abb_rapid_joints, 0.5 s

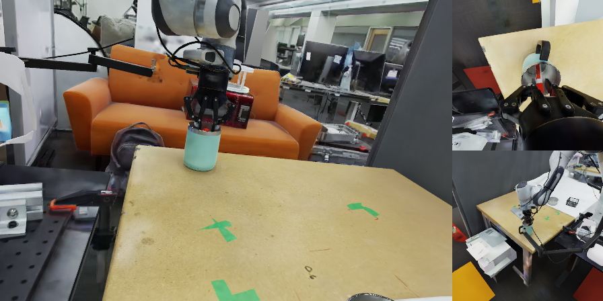R joints 27 29 18 -119 -22 137 157, 400 372 98, -2 -17 -98, 99 -13 1, 30. Camera 264 -366 340, 25 90 -35, 97 -19 18
MoveAbsJ [26.6,28.8,18.3,-119.2,-22.2,137.2,156.7], vmax, fine, tool0;
g_MoveTo 29.6;

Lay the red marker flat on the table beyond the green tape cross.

MoveAbsJ [28.0,29.5,17.1,-118.9,-21.6,137.8,156.1], vmax, fine, tool0;
g_MoveTo 30.2;
